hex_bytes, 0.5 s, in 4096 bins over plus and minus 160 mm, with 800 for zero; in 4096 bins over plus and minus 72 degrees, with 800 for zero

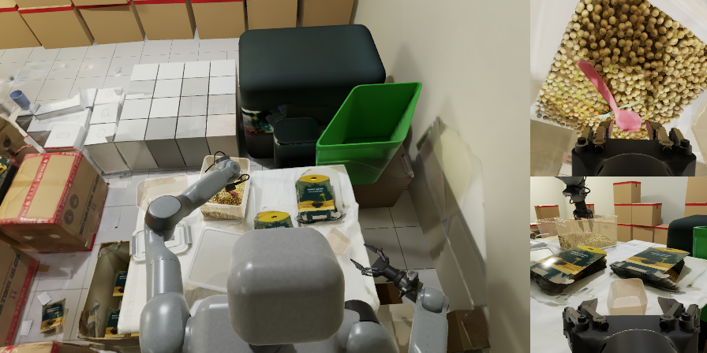R 348 1255 436, -67 30 68, 71 0 70, 88. L -247 1269 776, -25 91 33, -89 -8 -45, 50. Camera 1346, -2 84 54, 100 2 0

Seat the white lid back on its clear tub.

80080080080080080001A6F786D3297F78007EC728
